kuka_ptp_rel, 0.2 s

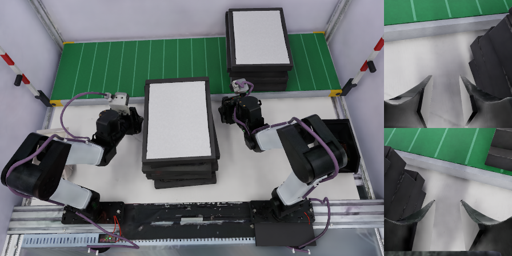R joints 22 93 27 42 -1 8, 366 -143 68, 84 37 -39, 35 -93 -14, 37. L joints -20 85 18 43 -4 -11, 336 191 54, 87 -24 -43, -19 -97 15, 37. Camera -177 -51 953, 46 3 -89, 0 -100 -4

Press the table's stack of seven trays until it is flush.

R: PTP_REL {A1 0.35, A2 2.32, A3 -0.08, A4 -0.70, A5 0.72, A6 0.58}
R: GRIP(37.7)
L: PTP_REL {A1 -0.03, A2 2.97, A3 -0.33, A4 -0.02, A5 -0.20, A6 -0.56}
